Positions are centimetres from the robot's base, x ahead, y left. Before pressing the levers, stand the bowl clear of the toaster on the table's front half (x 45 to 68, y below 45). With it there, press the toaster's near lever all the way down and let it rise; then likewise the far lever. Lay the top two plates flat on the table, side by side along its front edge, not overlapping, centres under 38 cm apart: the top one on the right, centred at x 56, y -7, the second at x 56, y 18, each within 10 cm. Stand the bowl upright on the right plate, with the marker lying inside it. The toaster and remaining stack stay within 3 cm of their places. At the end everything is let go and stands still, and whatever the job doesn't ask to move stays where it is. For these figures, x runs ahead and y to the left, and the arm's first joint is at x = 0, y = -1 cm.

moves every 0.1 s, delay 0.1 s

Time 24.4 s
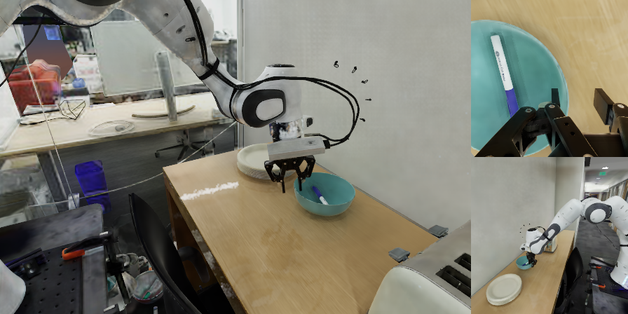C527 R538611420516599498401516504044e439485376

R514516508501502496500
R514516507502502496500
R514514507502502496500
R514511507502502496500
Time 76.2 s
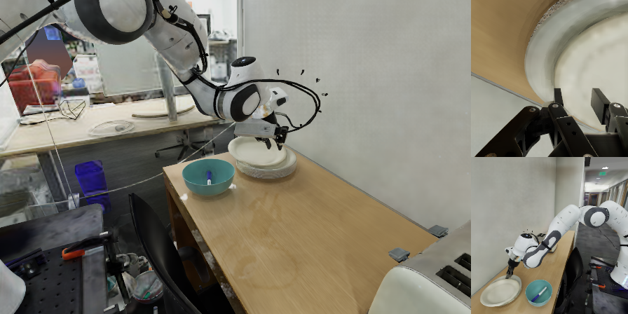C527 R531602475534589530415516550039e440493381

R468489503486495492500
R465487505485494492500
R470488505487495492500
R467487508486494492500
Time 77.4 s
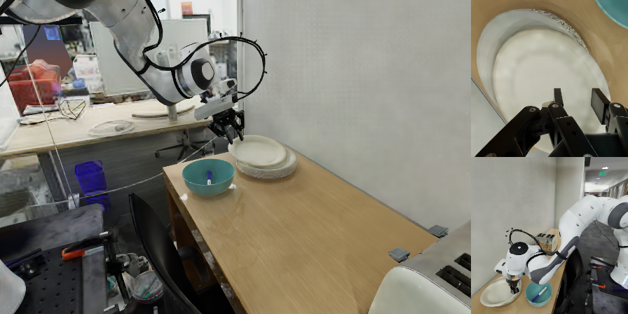C527 R498598481542591502410541515039e416484392

R491489509495498492500
R495489509497498493500
R497489509498499493500
R498488510498499493500
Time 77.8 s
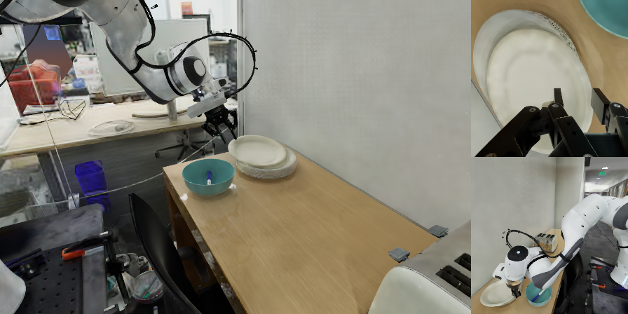C527 R493598481544590498410544508039e412483393

R497488510498499493500
R496488512498499493500
R498488512499499493500
R501489512500499494500
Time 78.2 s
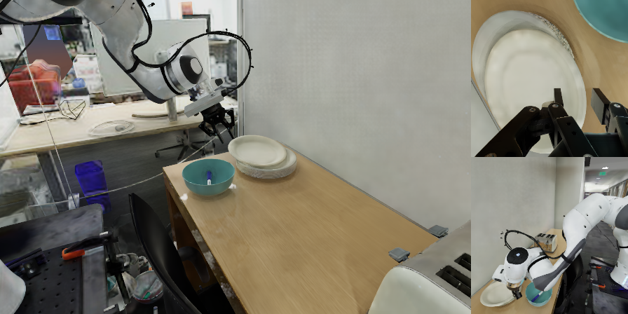C527 R490597481545589495411545505039e411483393

R504489511501500494500
R506490511501500494500
R506490511501500494500
R506490511501500494500
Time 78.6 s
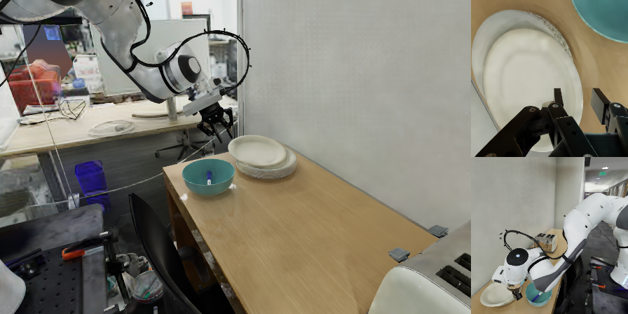C527 R490597482545589495411546504039e410483393

R504492510502501495500
R502495508501501497500
R501499505
R502502502
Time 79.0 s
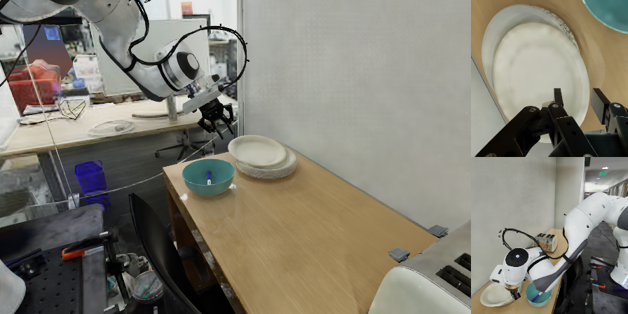C527 R491594484549587496413549505039e409483394

R503504501
R503504501
R502504501
R501503502
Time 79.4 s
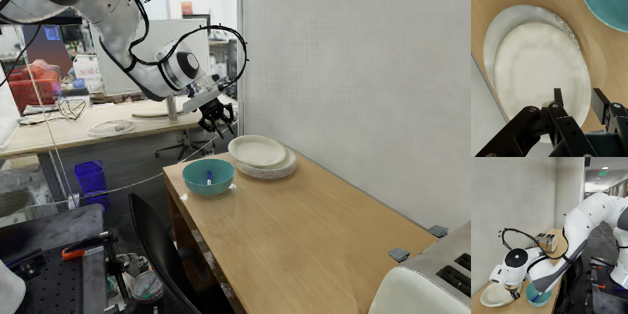C527 R491594484549587495413550505039e409483394

R500501502
hold
hold
hold
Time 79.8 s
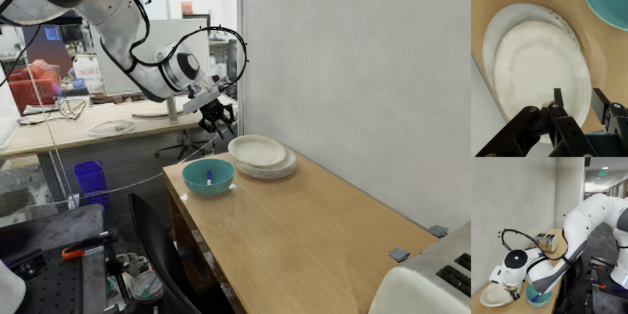C527 R491595484550587496413550505039e409484394

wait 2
R498504502501500495500
R497508504502501491500
R495515509502500483500
R491521513503500478500
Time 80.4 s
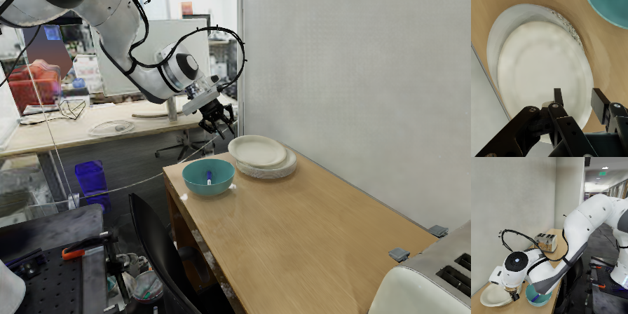C527 R492595485554584495416554506039e407486396

R489525516504499475500
R490526517504499474500
R497525517504499474500
R504523518504498476500
